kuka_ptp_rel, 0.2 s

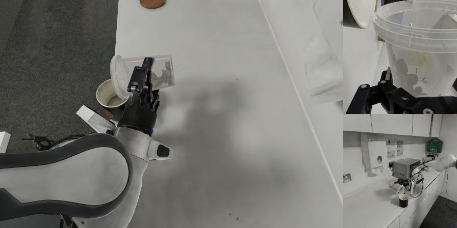R joints -12 37 21 -96 97 113 -53, 725 286 156, 28 96 1, -13 3 99, 81. Camera 745 -30 546, 3 45 -89, 100 -7 0

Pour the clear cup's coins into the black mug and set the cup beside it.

PTP_REL {A1 -0.31, A2 -0.38, A3 0.17, A4 -0.67, A5 0.40, A6 -1.05, A7 -3.16}
GRIP(40.0)
